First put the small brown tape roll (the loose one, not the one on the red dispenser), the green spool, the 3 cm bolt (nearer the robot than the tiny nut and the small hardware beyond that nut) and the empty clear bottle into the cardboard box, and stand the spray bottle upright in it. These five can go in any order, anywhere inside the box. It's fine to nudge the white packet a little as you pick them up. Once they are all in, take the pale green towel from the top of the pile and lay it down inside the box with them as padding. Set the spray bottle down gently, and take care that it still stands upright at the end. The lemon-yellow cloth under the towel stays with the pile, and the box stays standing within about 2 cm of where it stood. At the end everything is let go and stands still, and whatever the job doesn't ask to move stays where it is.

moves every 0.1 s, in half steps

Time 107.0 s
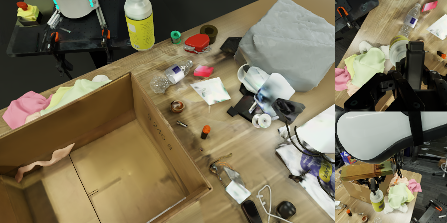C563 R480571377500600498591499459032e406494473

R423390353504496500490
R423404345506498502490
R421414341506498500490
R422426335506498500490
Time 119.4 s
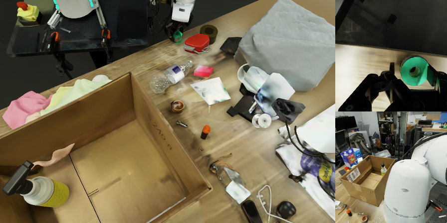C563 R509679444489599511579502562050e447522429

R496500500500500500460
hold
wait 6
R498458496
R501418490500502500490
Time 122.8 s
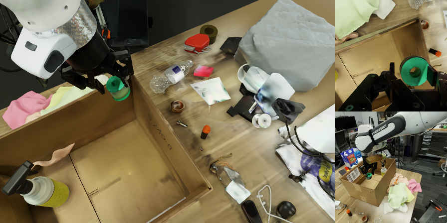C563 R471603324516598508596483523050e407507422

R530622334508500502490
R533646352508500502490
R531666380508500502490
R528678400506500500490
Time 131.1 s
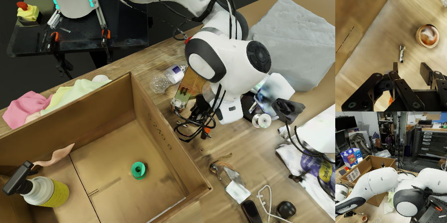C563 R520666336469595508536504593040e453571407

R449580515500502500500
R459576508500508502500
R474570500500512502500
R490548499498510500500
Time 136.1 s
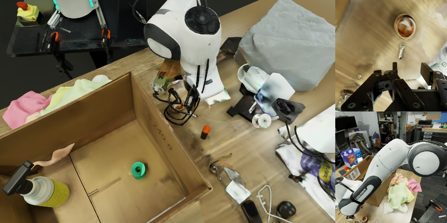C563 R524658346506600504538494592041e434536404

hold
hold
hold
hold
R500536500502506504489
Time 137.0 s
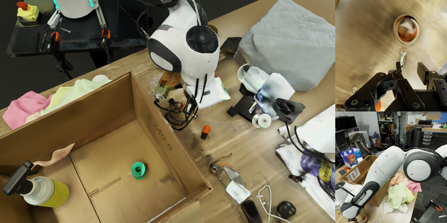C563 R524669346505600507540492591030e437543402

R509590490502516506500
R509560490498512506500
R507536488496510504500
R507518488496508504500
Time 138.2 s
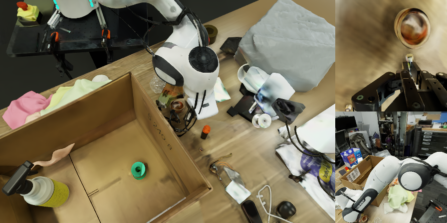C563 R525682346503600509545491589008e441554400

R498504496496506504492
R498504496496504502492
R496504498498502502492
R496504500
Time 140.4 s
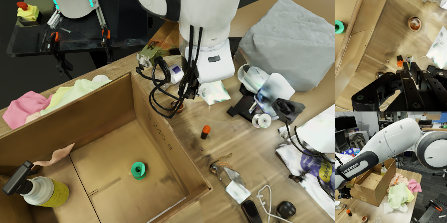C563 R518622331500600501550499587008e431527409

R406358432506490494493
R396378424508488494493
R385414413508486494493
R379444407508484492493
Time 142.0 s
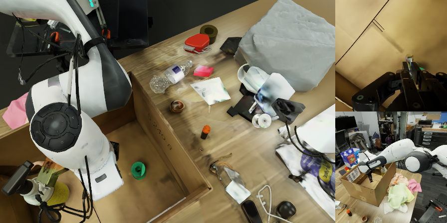C563 R462659285499600501521499598008e416555389

R500646470496478492493
R504626474496482492493
R507572476496488494493
R509528479496490494493
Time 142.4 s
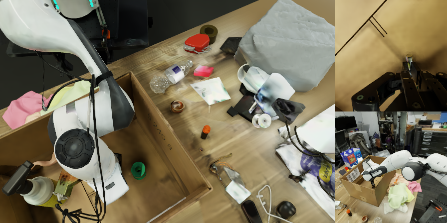C563 R461679284500600501515499599008e417570387

R511494479498492496493
R509488485498494496492
R507488488500494496493
R502490492500494496492
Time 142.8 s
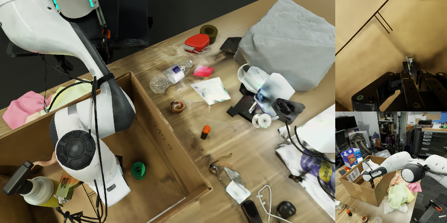C563 R462679282501600499514501599008e418572387

R502490496
R502494500
R504496504
R504498506
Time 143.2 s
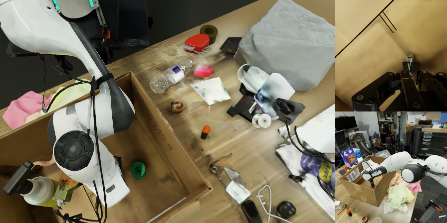C563 R462678281501600498512501599008e418572387

R504500506
R502500504
hold
hold
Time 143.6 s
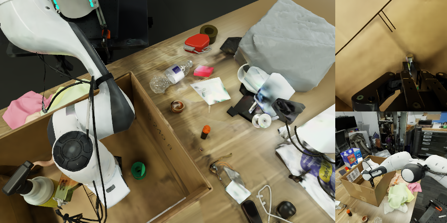C563 R462678281502600499512501599008e418573387

hold
hold
hold
hold
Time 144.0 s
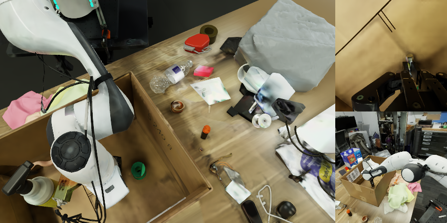C563 R462678281503600499512500599008e417573387

hold
hold
R500500502500500500525
R500500502500500500525
R500460502500498502523
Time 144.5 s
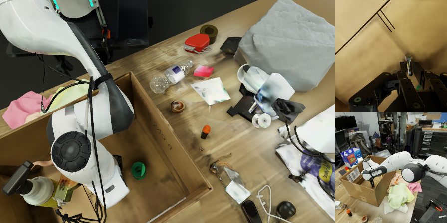C563 R463678282503600500512500599022e417572387

R500420502500496502515
R501366510500492504506
R501328520500488506500
R506308540502482508500
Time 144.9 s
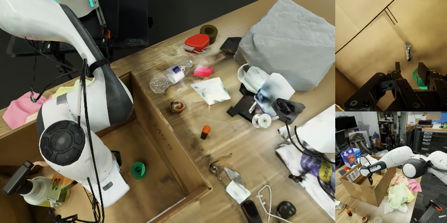C563 R465662281503600498508502600033e417562388

R509306557501478510500
R516316575501476510500
R519328587501474510500
R526342600501474510500
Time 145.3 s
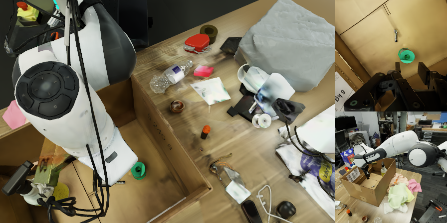C563 R471634288501600499496501600033e416542394

R530350606501476510500
R537360614499478510500
R543366619499478510500
R556384628498480508515
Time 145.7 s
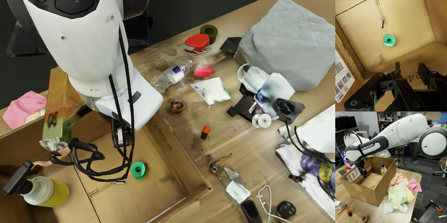C563 R480613304499600500484500599034e416526403

R566398632498482508515
R578436639498486508527
R586466641498492508518
R590514636495498510526
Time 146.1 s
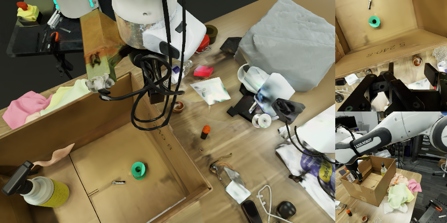C563 R492603321497600500474499597053e418517412

R590548630495502510521
R583582613494504508514
R576604597490506507506
R562626574488506505500e546516507
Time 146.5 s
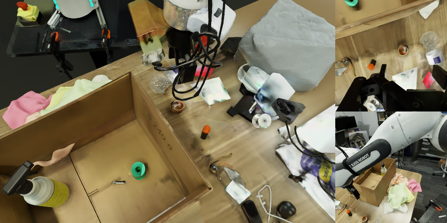C563 R508615345493600502472496596076e424515417

R555642557488506505500
R538660534488506503500
R527670518490506503500
R512672499490506501500
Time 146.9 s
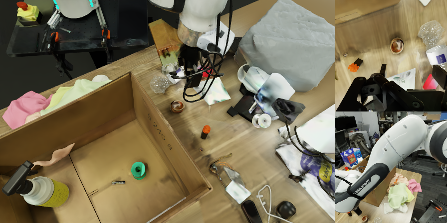C563 R513635355490600501472496596076e429519415

R505670484490506499500
R505618476490506499500
R508564474490504499500
R514518475488504499500
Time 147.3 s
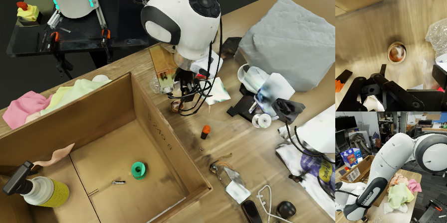C563 R511658356490599503473495596076e433528409

R518492473488504499500
R520486473488504499500
R516488475488504499500
R511492481490504499500
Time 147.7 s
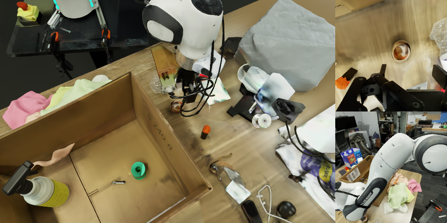C563 R513657354491600499474498597076e434529409

R507498486494502500500
R500500494
R498502496
hold
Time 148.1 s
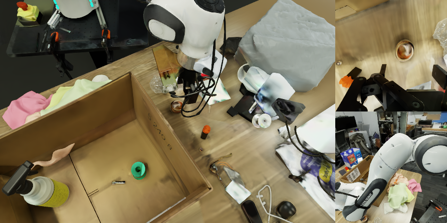C563 R514657353490600497475500597076e434529410

hold
hold
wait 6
R500540506
R498580508
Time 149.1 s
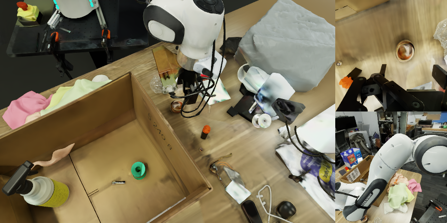C563 R514658353491600497475500597076e435530409

R490610503
R482628499
R482614493
R487594489
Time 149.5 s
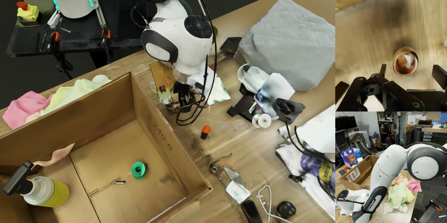C563 R510676354491600498474499597076e437537405

R497554488
R505524488
R509504489
R509496490
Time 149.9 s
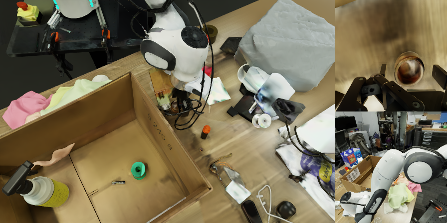C563 R510681353491600498474500597076e438541404

R504498494
hold
R494504500500500502460
R494504500500500502460
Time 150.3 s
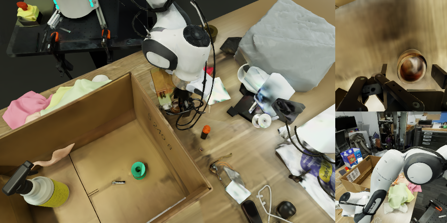C563 R511680352491600497474501597068e439541404

R496502502500500502460
R498502502500500502460
R500500502500500502460
R500500502500500502460
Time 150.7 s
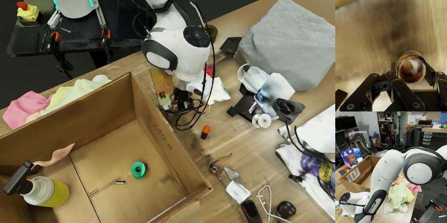C563 R511680352491599497475501597046e439542404

R498500502500500500460
R498500500500500500460
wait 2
R502460502
R506420502
R512366505
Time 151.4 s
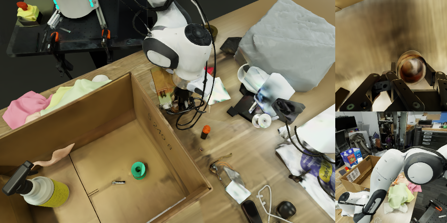C563 R511679352490599496475501597046e439541405

R514322507502502500490
R510296509504506498490
R504288508504506498490
R492294500504510496490
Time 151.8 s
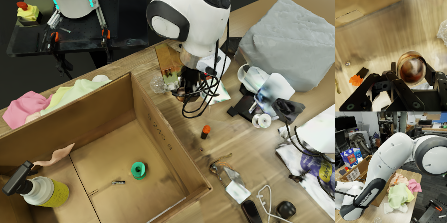C563 R515650350489599494478504598046e435528411

R486304493504510496490
R477314475504516494490
R474322460504522494490
R462336440502532492490
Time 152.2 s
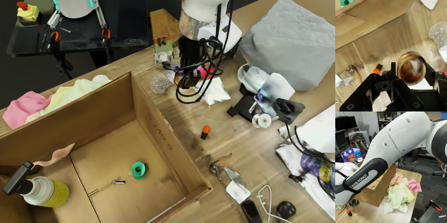C563 R512622344488599493489506599046e429518417

R455348423500538492490
R442372404499548490490
R430390394497556490490
R417424383497560488490
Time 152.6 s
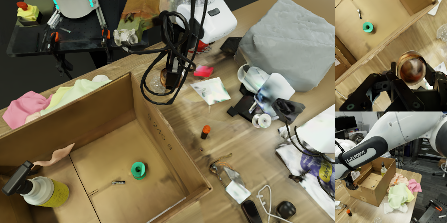C563 R504604330488599491510510599046e426515418

R409448378497562488490
R403488378499560486490
R403522378499560486490
R407562382499556486490
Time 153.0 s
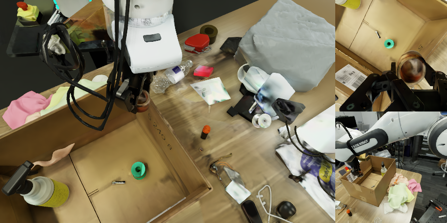C563 R484598309488599490544514589046e422518413

R413588385497552486490
R424610391497548484490
R430624396495546484490
R440634402495544484490
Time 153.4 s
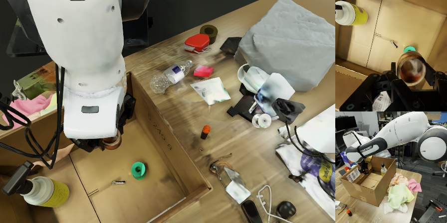C563 R468614293488599490565516574046e420527404

R444640406495544484490
R451648413495544484490
R457654415493544484490e506614440
R465662422493544484490e507624444
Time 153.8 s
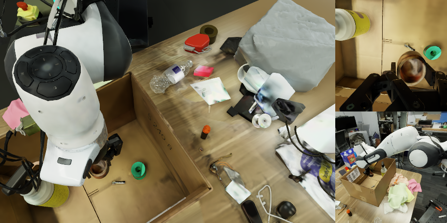C563 R458637282489599490581515557046e419540396

R470666426493544486490
R482672437493542488490
R491676445491542487490
R503658458493532488490
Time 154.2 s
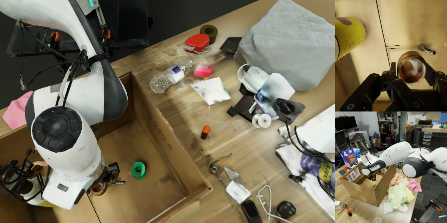C563 R452659276490599489590514541046e420555390

R508640468493522490490
R512588475494514492490
R511544477494508492490
R511510479496504492490
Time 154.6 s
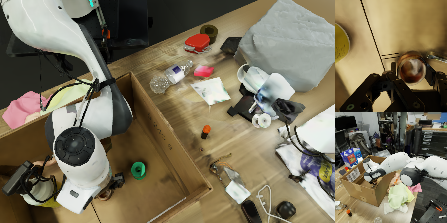C563 R452677274490599488594514532046e421571388

R509496483498504492490
R507498490500502492490
R502504496500502494490
R500506500
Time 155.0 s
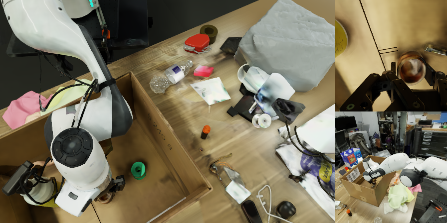C563 R453676272492599487594512531046e421572388

R498504502
hold
hold
hold
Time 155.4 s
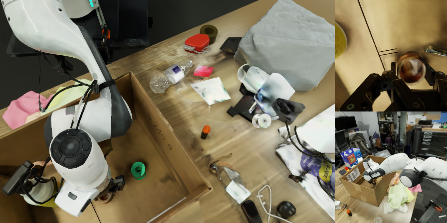C563 R453676272493599487595511530046e421573388

hold
R500498498500498500520
R500498498500498498520
R502460504500502498520
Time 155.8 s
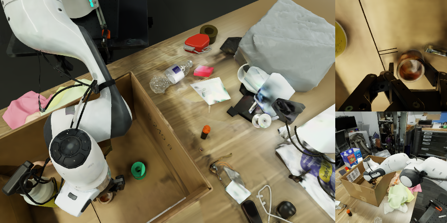C563 R453676272493599487594511531052e421573388

R505422512500506498514
R510372531502516498505
R513336551504528496500
R519320583508538496500
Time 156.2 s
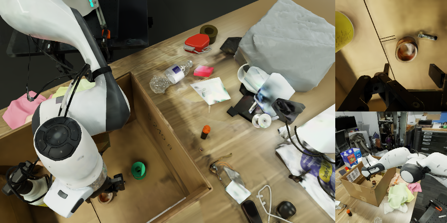C563 R456660270495599485596508525066e421561390

R519318609510546497500
R520330635512550497500
R517342651512552499500
R516356665512554499500
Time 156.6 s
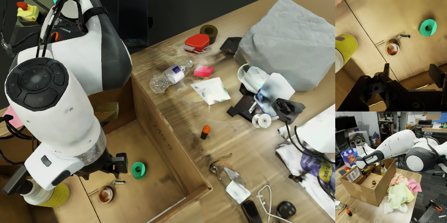C563 R461637280497599487600504507066e422540396

R518366673512554499500
R523376684512554499500
R525384688512554499500
R530398694510554501500
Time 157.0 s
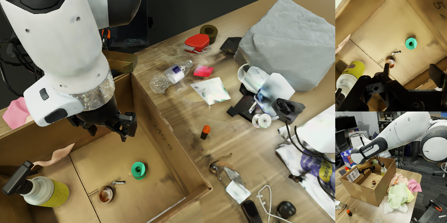C563 R469615302497600493598501480066e421519412

R536410697510552501500
R544434701508550500508
R550452703508548500508
R556482702506544502511
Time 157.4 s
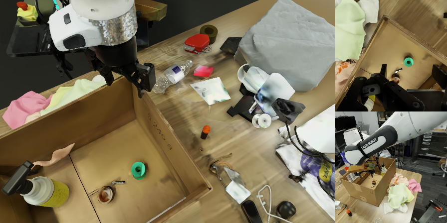C563 R479605327498600497591501459075e419507427

R562502698506542502500
R567530690504536502508
R569548680500532502500
R570568669498530502505
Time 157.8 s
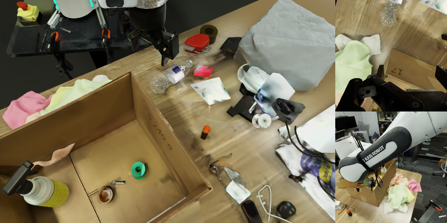C563 R491609353497600500584503445083e419502437

R567578660498528502500
R561592650498526502500
R558602640498526502500
R547622621498526502500
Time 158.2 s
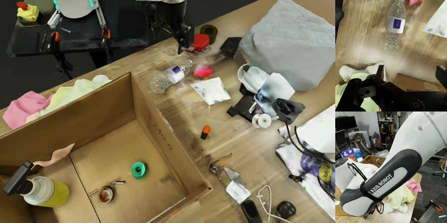C563 R501621372497600502578503437084e422501441

R542640603498526502500
R526658572498522502500
R513668545496518504500
R503622522496512504500
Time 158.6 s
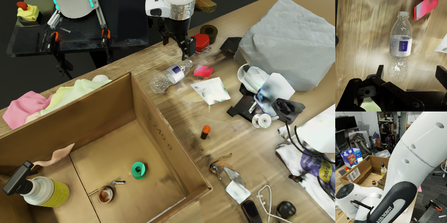C563 R507645386498600503570504429084e430506437

R502572508496508504500
R502524502496506502500
R504496498494504502500
R506488498494502502500
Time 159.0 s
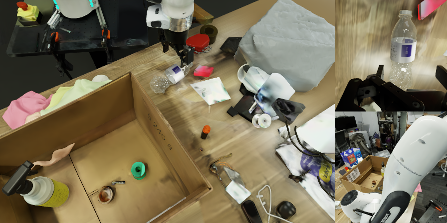C563 R506652386498600503568504427084e434510433

R504488500494502502500
R502492504
R500494506
R498496506
